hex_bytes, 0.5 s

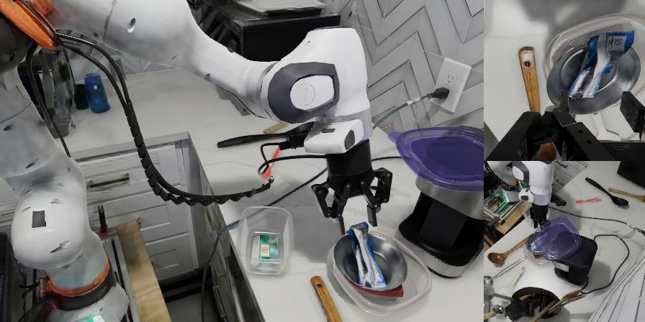R 203 456 432, 21 94 -29, 97 -16 17, 55. Camera 592, -1 58 81, 100 2 0

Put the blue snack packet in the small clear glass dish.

83B8307EB8088078035C7
